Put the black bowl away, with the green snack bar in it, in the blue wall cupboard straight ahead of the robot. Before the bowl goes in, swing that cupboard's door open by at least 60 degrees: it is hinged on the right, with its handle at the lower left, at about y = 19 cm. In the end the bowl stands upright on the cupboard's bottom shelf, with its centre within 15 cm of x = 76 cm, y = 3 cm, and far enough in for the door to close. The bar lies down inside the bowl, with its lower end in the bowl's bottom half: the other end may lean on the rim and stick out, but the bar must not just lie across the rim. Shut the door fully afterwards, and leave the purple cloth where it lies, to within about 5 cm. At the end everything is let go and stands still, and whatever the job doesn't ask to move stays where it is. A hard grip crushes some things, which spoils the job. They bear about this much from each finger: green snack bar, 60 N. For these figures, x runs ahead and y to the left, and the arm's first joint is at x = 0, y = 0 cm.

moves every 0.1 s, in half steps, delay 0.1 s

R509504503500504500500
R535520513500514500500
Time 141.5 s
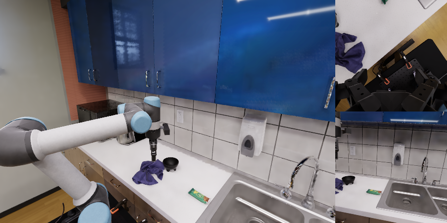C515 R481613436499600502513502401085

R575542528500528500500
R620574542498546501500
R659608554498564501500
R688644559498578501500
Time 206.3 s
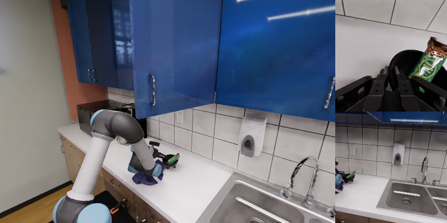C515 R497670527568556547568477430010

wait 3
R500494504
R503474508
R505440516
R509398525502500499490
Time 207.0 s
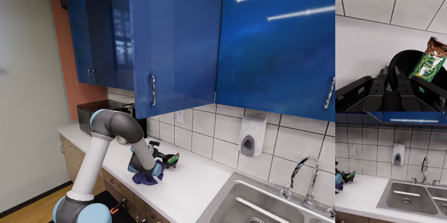C515 R497669527568556547568477430010

R511350528
R510304530503498498490
R505260523504498495490
R497220509504496495490
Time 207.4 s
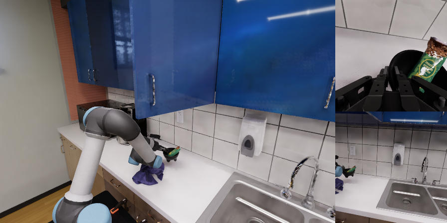C515 R499647530568555548568477430010

R494274502
R485250484
R473226462504498495490
R474278464
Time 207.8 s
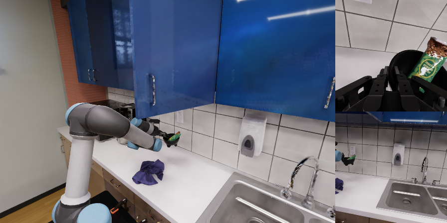C515 R498616529569554549568477430010

R462246441
R448224412504496495490
R454278422
R439254394502496496490
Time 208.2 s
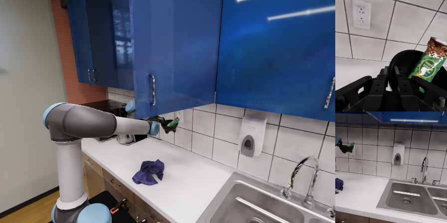C515 R493587521569552550568477431010

R451320417
R436296387
R421280356503498498490
R432320377
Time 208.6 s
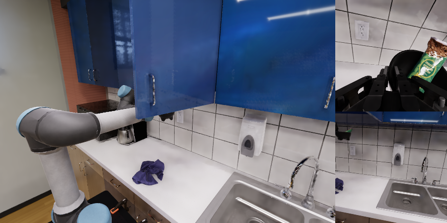C515 R488566510569551551568476431010

R419310350503498498490
R412314331504496495490
R428356363
R421360349
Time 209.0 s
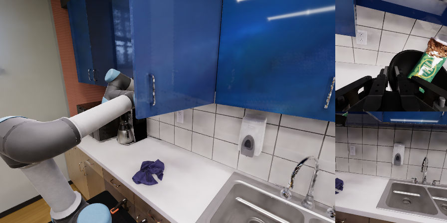C515 R477541489569550552569476431010

R419372345
R421382344
R426400357
R442424388
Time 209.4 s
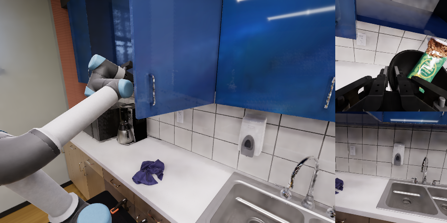C515 R468528471569549553569476432010

R461450425
R477470458
R487484480
R492490491
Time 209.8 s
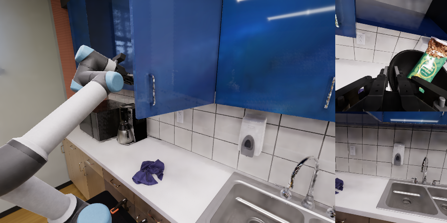C515 R465524464569549553569476432010

R496494498
R497494499
R498496501
hold
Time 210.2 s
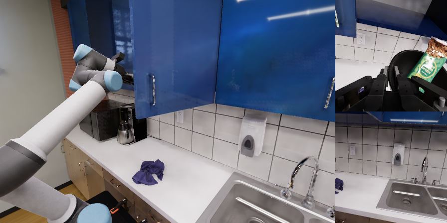C515 R464523464569549553569476432010

hold
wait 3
R507494510
R526478536
R556456576
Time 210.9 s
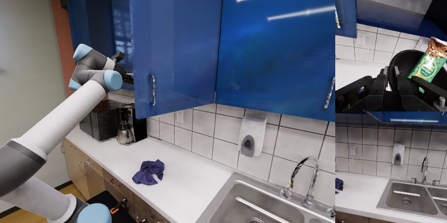C515 R464522465569549553569476432010

R594434620
R636422662499502503490
R675420697499504503490
R647442660
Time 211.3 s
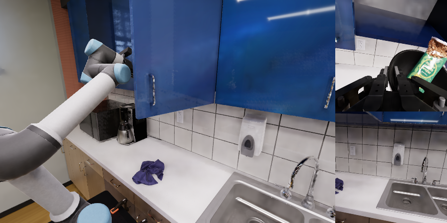C515 R476514480569549553569477432010

R670454671498504504490
R689472673498504504490
R655484636
R670496638
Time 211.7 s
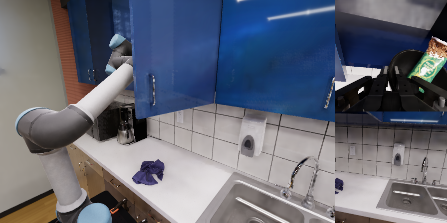C515 R499508503569550552568477431010

R672508629499504503490
R665516619
R640520595
R598516563
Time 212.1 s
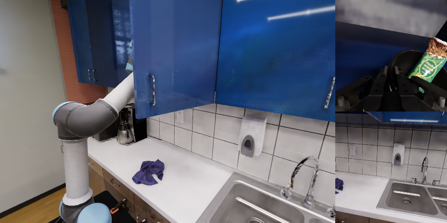C515 R517509518569551551568478430010

R561512535
R533508517
R519504507
R511504502
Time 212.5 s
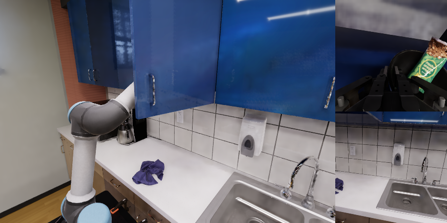C515 R522510521569551551568478430010

R507502500
R504502500
hold
hold
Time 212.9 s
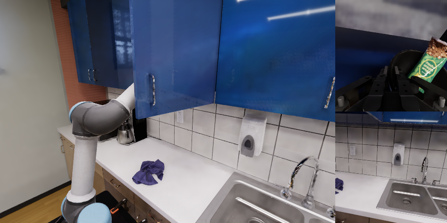C515 R523511521570551550567478430010

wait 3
R500504500498500501490
R501506502497500502490
R501508502495502503490
R502510503496502505490
R502510503496502505490
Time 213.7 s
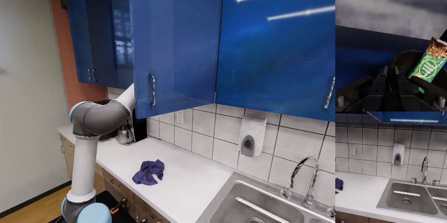C515 R524512521569553549567477430010

R500510504
R500510504
R500508504497500502490
R500508504
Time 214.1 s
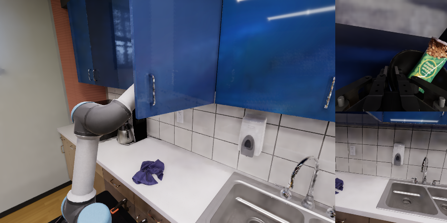C515 R524513521569555548567478430010

R500508504497500502490
R500508504498502504490
R500508504
R500508504498502504490
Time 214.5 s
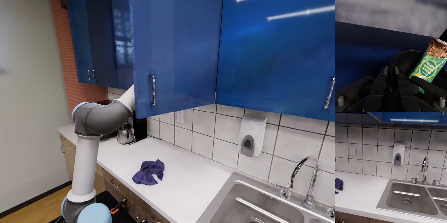C515 R524514521568556547567477430010

R499508506
R499508506497500502490
R499506506
R498504504
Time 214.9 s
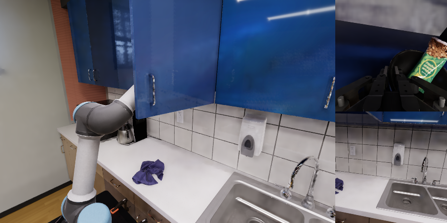C515 R525515522568557546567477429010

R498504504
R498504504
R498502504
R498502504
R498502504
hold
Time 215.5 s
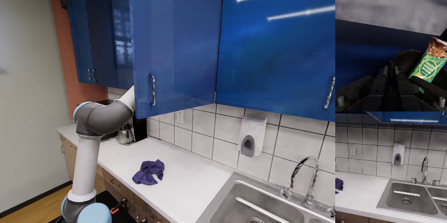C515 R525515522568557546567477430010

hold
hold
hold
R500502500499500503520
R500502500499500503520
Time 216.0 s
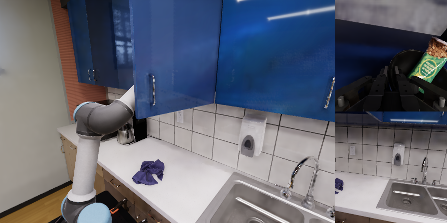C515 R524515522568557546567477430010

R500502500499500503520
R502502499500500500520
R502500499500500500514
R502498496
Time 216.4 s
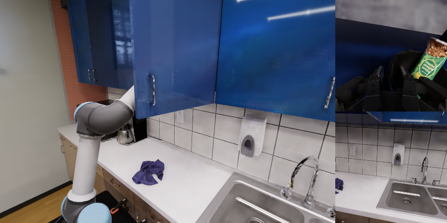C515 R524515523567558546568478430030

R502498496
R502498496
R501496497
R501496497
R499496498
R499496498
R497484495504500495500
R496474493507498493500
R493464493511498488500
R494468494510498489500
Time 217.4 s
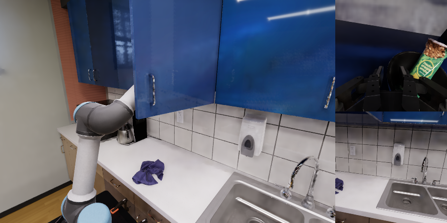C515 R524513522568556547567477430030

R494464494511496488500
R494462494511496488500
R493458493513496487500
R494466494511496491500
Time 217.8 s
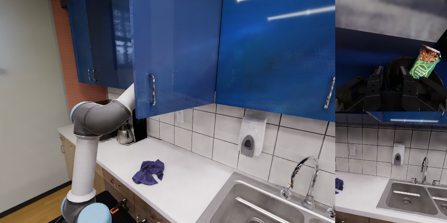C515 R523508521570549551567477430030

R495476496507498493500
R497486499504498495500
R498494501
hold
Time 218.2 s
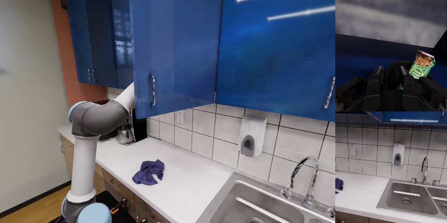C515 R523505520571546553567477429030

hold
hold
hold
R497502499
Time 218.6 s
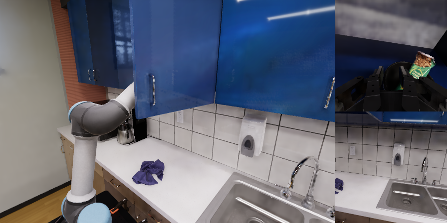C515 R523505521571546553567477430030

R493500493503500498500
R487496484508502495500
R479494471515504490500
R470494457520504487500
R459498443525506484500
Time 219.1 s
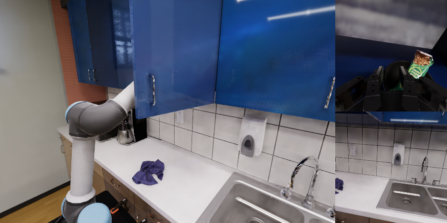C515 R521505518573542554566478428030

R448504427531506482500
R436512413535508480500
R426522397538508478500
R418534384540508477500
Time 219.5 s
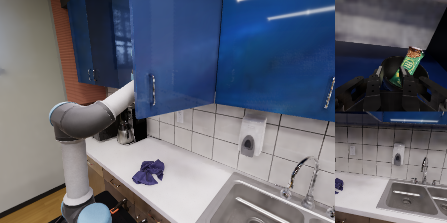C515 R514506508578526557562483423030

R408546373541508476500
R404556367541508476500
R402564363541506478500
R403570365537506481500
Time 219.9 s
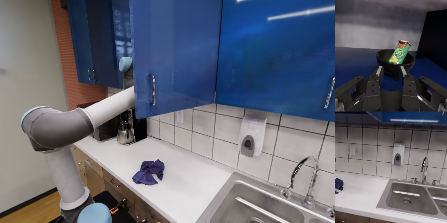C515 R505511494581510557558490419030

R409572371534506483500
R418568384531504485500
R433560403526504488500
R450546430518502491500
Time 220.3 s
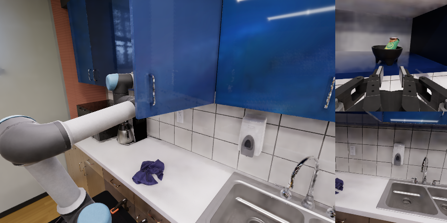C515 R493520478583495556556498417030

R468530454513502494500
R481518474507500496500
R490510488
R495506496
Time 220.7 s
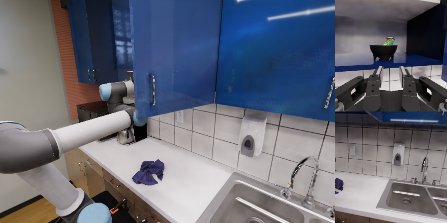C515 R490522473583491555556500417030

hold
hold
hold
hold
